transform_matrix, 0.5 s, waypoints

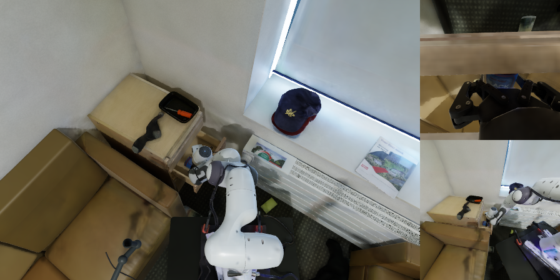R 577 219 -298, 14 22 -97, -84 54 0, 89. Camera -82 108 1365, 46 1 -89, 1 -100 0
matrix: -0.516 -0.844 0.143 0.577 -0.816 0.536 0.218 0.219 -0.260 -0.004 -0.966 -0.298; gripper: 0.089

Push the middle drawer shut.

matrix: -0.523 -0.840 0.142 0.565 -0.812 0.542 0.216 0.205 -0.258 -0.003 -0.966 -0.177; gripper: 0.090
